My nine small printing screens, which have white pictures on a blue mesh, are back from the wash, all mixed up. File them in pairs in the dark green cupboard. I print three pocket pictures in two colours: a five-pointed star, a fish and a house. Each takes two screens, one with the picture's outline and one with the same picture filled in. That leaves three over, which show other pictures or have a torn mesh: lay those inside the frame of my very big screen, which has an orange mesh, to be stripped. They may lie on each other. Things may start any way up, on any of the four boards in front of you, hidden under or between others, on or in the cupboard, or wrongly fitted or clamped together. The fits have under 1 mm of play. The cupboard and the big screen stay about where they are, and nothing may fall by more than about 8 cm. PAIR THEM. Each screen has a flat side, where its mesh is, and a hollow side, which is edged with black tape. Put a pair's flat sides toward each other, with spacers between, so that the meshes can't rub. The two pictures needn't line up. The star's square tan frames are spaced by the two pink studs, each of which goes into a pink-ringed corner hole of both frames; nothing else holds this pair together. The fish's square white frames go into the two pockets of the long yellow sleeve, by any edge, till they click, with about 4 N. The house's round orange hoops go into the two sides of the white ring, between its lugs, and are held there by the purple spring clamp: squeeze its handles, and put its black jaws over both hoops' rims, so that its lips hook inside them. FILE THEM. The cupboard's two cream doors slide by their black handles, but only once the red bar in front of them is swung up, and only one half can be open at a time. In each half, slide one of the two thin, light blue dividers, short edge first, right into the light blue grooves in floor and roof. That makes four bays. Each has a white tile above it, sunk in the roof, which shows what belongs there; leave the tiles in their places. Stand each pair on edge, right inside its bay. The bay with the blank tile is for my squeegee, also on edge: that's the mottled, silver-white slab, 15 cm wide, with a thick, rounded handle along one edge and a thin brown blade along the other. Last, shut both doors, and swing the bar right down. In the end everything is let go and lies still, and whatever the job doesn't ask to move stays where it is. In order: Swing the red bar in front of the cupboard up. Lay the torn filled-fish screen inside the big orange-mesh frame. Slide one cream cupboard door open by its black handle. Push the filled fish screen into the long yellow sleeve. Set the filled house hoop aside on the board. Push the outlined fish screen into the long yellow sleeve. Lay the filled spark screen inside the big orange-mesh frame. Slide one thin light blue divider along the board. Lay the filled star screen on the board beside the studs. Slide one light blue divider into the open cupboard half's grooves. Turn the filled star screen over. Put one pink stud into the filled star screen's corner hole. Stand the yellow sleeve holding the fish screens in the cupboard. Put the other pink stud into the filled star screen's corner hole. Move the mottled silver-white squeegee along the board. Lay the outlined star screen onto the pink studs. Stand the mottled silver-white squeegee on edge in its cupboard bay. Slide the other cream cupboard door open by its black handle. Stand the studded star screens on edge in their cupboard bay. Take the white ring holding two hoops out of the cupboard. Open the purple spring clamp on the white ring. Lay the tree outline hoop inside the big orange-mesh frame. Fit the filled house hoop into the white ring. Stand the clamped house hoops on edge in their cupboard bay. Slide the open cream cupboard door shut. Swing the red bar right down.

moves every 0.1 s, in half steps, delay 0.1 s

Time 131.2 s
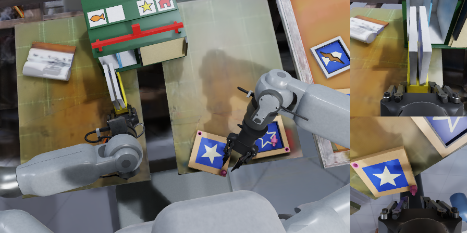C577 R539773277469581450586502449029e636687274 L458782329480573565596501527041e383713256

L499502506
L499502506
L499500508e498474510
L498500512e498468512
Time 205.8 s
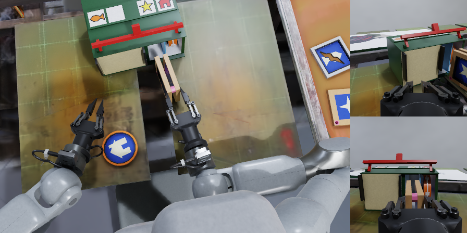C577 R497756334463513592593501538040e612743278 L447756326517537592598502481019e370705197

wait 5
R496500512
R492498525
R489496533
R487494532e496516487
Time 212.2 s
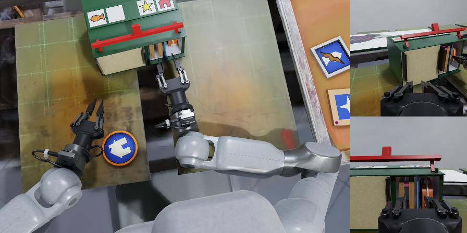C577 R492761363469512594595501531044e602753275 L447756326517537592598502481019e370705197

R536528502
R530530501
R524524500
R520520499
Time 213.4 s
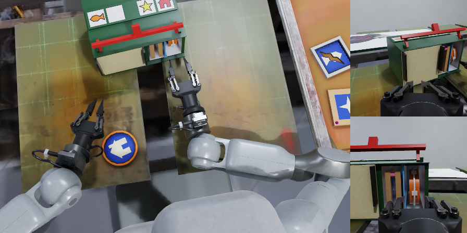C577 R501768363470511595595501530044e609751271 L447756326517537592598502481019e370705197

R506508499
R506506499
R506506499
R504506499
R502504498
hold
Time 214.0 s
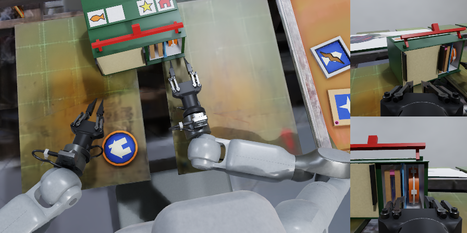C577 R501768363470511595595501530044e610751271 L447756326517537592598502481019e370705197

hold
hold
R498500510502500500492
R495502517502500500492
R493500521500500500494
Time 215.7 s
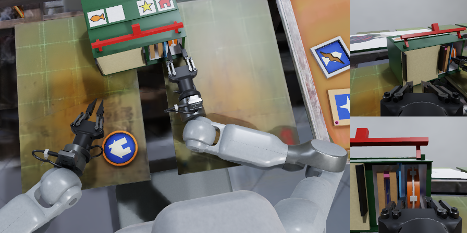C577 R498769376471511595596500529037e604751276 L447756326517537592598502481019e370705197

R495494509
R494494511
R494494515
R494496513
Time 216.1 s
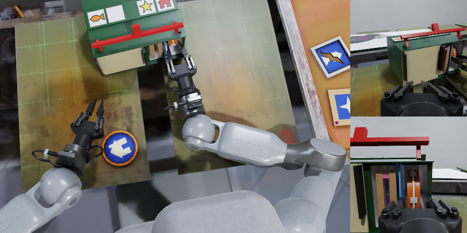C577 R498769378471511595596500529037e603751277 L447756326517537592598502481019e370705197

R495496507
R497496504
R497496504
R497496504
R500496502
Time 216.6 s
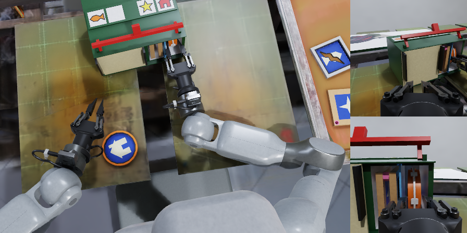C577 R497769379471511595596500530036e603751277 L447756326517537592598502481019e370705197

hold
R500498502500500500464
R500498502500500500464
R500500500500500500474
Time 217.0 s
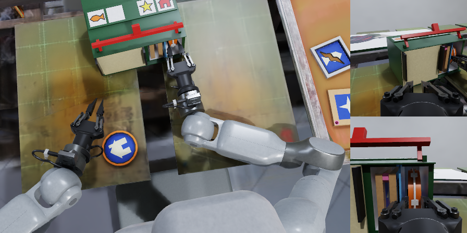C577 R497769380471511595596500530027e603751278 L447756326517537592598502481019e370705197

R500500500500500500474
R500500500500500500474
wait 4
R501494494 L504498501498508502540
R502488490 L508498501497514506540
R507490469 L503494505498524512530
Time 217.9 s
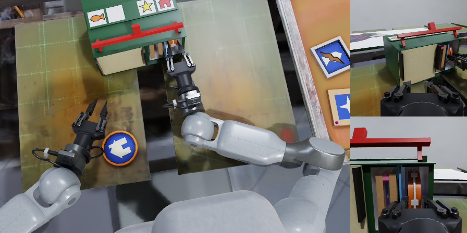C577 R497768379471511595596500530027e603751277 L449757326521538590597502477039e370704197

R514496452 L510496504496534516512
R515502440 L507494507495540519500
R516504436 L511490510495544521500
R516502434 L506490511495542521500
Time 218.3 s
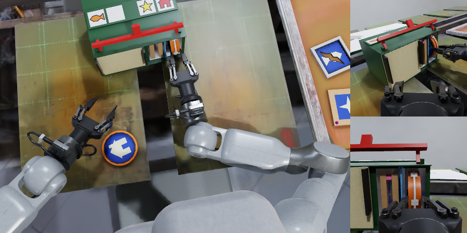C577 R500767370471511595596500529027e607751274 L454757324541545579586511450060e369700198

R516504434 L508488513495540517500
R516502434 L508488511496538516500
R516504434 L508488513498536516500
R516504436 L510490512495538517500
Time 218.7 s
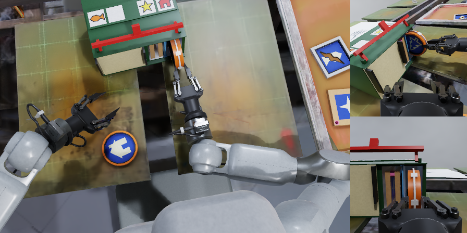C577 R503767358471511595596500529027e612750269 L457756324556555561564519425060e370710204

R518504438500498500490 L513492510493540517500e506528576
R530502438500488500490 L512490512496540516500e505514586
R544504438498482500490 L513494508495542517500
R562502443498478498490 L513494508494536515500
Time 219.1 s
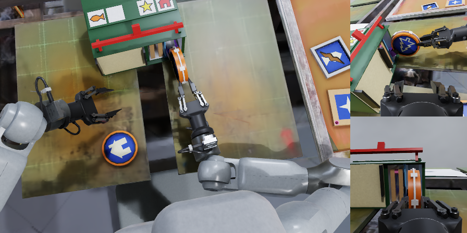C577 R507767346466510593594501535027e620745264 L460755323564566539534521408060e372716219

R565502445499474496490 L511492510496530514500
R552504464499476492490 L505496509496520510500
R534504479500480490490 L503498507497512506500
R516496488498476486490 L499500504500506502500e496480514
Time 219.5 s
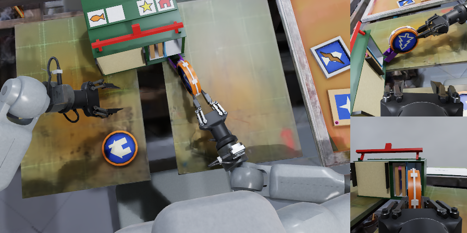C577 R516767336448512585585499552027e636722258 L462754324565573523512520403060e374717232

R505490493499468484490 Le492476501
R498474498499462480490 L493502503
R494464499500458476490 L496502501
R486446498502458476490
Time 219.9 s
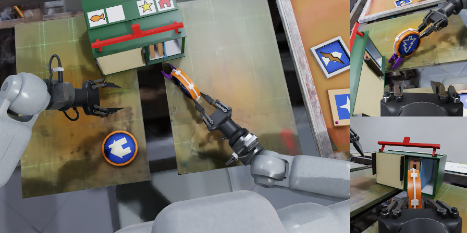C577 R513766332428524566566492575027e642705255 L462754324565573523511520403060e374715234

R482442499502458476490
R472436498501456478490
R469432501503458478490 Le494484499
R467432505503458478490 Le494482499
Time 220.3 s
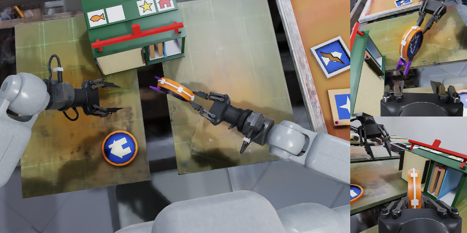C577 R509758329417538542539485591027e644695253 L462754324565572523511520403060e374715234

R463430504503458480490
R461432506503458482490
R461440504501458482490
R467450507502466488490
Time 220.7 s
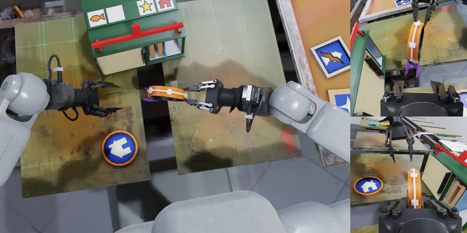C577 R503749327417554513506484599027e641701260 L462754324565573523511520403060e373713233

R470458508503474492490
R481478503501482492490
R485482504501488496490e483498534 Le496484501
R492492501e493492517 Le496486501
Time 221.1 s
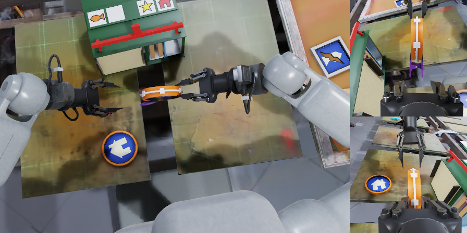C577 R499743327420560500487484598027e636708272 L462754324565572523511520403060e373713233

R496496501
hold
hold
hold
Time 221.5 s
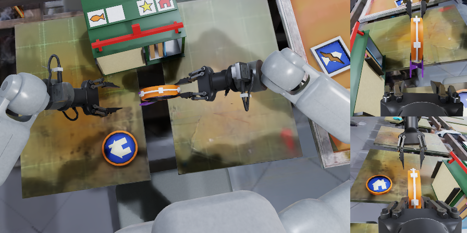C577 R499743327420560498486484598027e635707273 L462754324565573523511520403060e373712233

hold
hold
hold
L508512503500502490500
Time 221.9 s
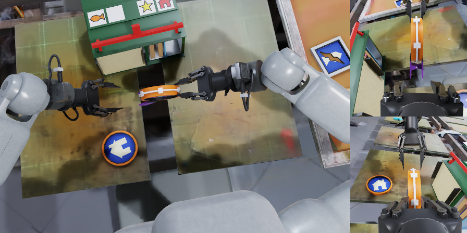C577 R499743327420560498486484598027e635707274 L462754324565573523511520403060e373712233

L515524506501504480500
L519540509500506472500
L523544510499508465500
L521550511499506465500
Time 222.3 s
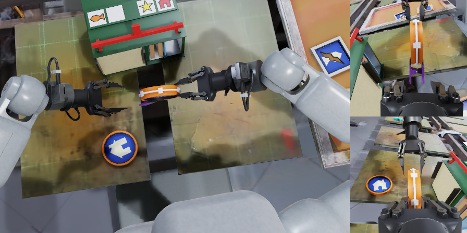C577 R499743327420560498486484598027e635707274 L467759326580557519509520402060e374717232

L518550513499504465500
L511530508499502480500
L507526507498502488500
L515520508501504482500
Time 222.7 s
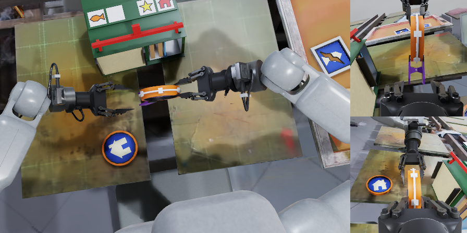C577 R499743327420560498486484598027e635707274 L470766327588544517510518402060e377723233

L512522504498502488500
L510518502
L518510503500500498500
L520510501
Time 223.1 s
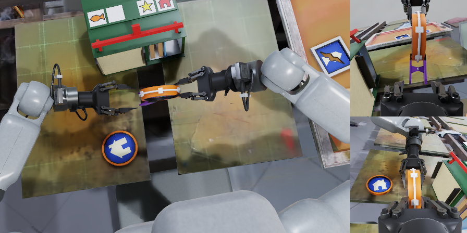C577 R499743327420560498486484598027e635707274 L473768329591538516510518402060e379726235

L516512499
L512508500
L512508498
L512508498
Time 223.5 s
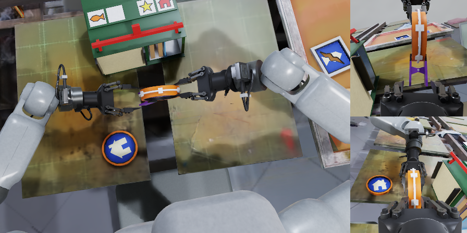C577 R499743327420560498486484598027e635707274 L476770329591537517510518402060e380728236

L514508498
L516506499
L510504498
L505502497
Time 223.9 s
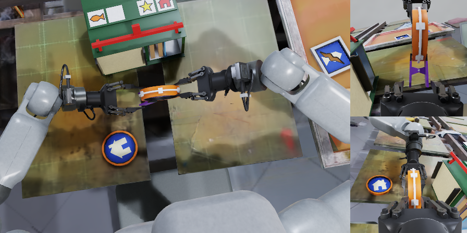C577 R499743327420560498486484598027e635707274 L477771329591537517510518402060e380728236

L503502496
L503502496
L503502496
hold
hold
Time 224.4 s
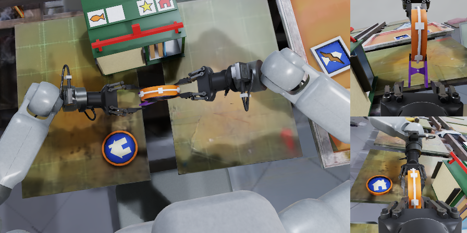C577 R499743327420560498486484598027e635707274 L478771329591537516510518402060e380729237

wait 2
L500504500500500500488
L498508502500500500488
L498506502500500500492
L498502502
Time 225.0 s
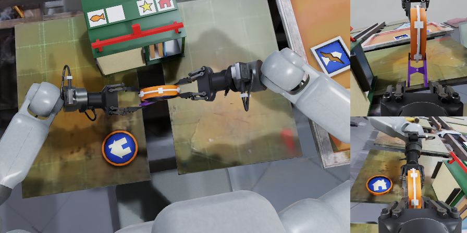C577 R499743327420560498486484598027e635707274 L478772329591537516510518402049e380729237

hold
hold
L498500502500500500460
L498500502500500500460
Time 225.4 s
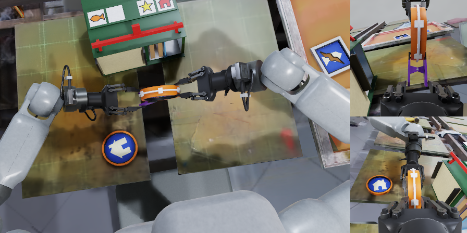C577 R499743327420560498486484598027e635707274 L478772329591537516510518402044e381729237

L500500500500500500463
L500498500500500500471
L500498500500500500471
L500500500500500500471
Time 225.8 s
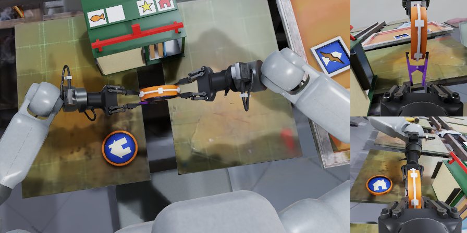C577 R499743327420560498486484598027e635707274 L478772329591537516510517402030e381729237

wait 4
L496506499
L492512499
L488520500
L486522500
L488520502
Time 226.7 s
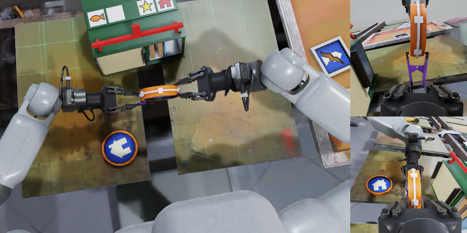C577 R499743327420560498486484598027e635707274 L476774329591537516510518402030e381729236

L494514501
L494512499
L494512499
L492514501
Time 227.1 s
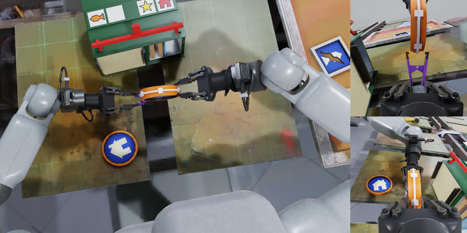C577 R499743327420560498486484598027e635707274 L475776329591537516510518402030e381729236

L492514501
L492514501
L496510499
L498506498
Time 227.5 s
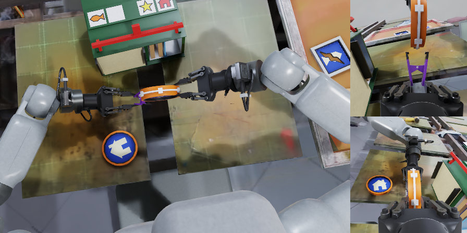C577 R499743327420560498486484598027e635707274 L473778330591537516510518402030e381730236

L500504498
L500504498
L500504498
L500504498
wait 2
